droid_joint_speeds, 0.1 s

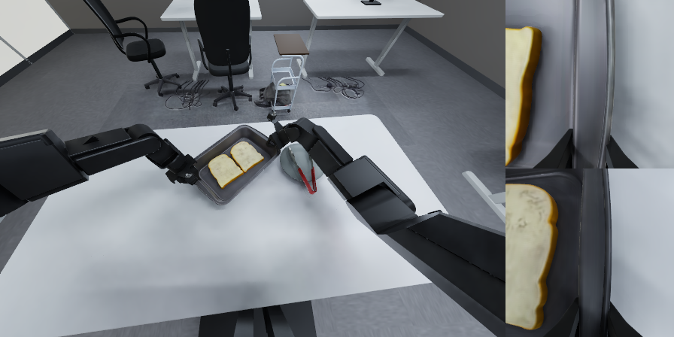R joints -32 15 34 -71 -39 20 61, 622 -53 65, 29 50 -81, 71 -68 -16, 16. L joints 51 -51 -78 95 -19 -66 13, 444 242 60, -14 -33 -94, -74 66 -12, 20. Torso joints 60. Base. Camera 215 27 562, 49 -1 -87, -1 -100 0

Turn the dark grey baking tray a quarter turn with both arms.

[-0.39, 0.00, 0.29, 0.58, -0.22, 0.95, -0.10, 1.00, -1.00, -0.08, 0.83, 0.57, 1.78, 0.16, -2.32, 1.00, 0.000, 0.000, 0.000, 0.00]
